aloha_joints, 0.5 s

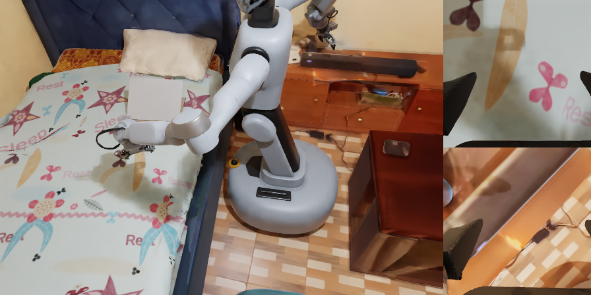R joints 6 -67 -101 104 163 10 34, -314 -652 355, -34 -32 -89, -67 75 -2, 97. L joints -47 -18 103 -95 -54 24 39, 468 331 378, 22 -38 -90, -86 -51 0, 98. Camera -147 1185 1489, 18 -64 -75, -98 -21 -6
[-0.827, -0.321, 1.795, -1.666, -0.938, 0.413, 0.678, 1.00, 0.112, -1.167, -1.771, 1.818, 2.845, 0.182, 0.588, 0.99]

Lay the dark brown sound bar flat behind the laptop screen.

[-0.835, -0.323, 1.806, -1.666, -0.943, 0.411, 0.676, 1.00, 0.504, -1.057, -1.761, 1.271, 2.910, 0.310, 0.903, 1.00]
